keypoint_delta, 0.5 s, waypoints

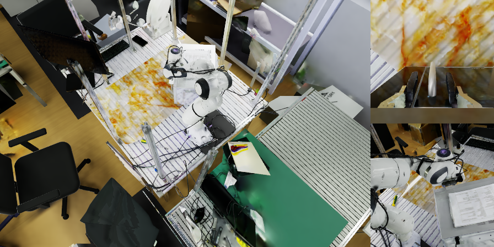R -108 1518 1166, -14 99 1, 6 0 100, 44. Camera 1745, 0 89 46, 100 0 0

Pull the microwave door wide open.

R500513500500501544495500456
